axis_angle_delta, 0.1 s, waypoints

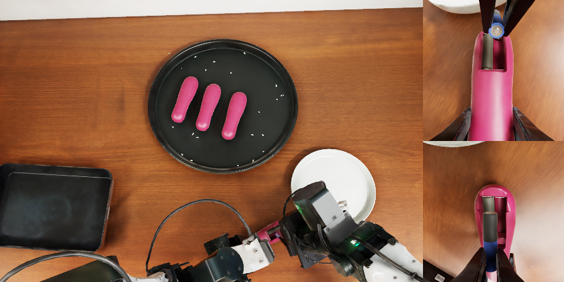R 170 -82 62, 20 41 -89, -86 -36 -36, 9. L 149 -16 29, 47 -60 -64, -87 -45 -21, 31. Camera 29 37 925, 37 3 -93, 0 -100 -3

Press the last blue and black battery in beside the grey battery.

right position: 0.0 0.1 -1.8; rotation: -0.32 0.91 -0.27 3.6; gripper: 0.0
left position: 0.5 0.1 0.0; rotation: 0.01 -0.17 0.99 2.1; gripper: 1.8
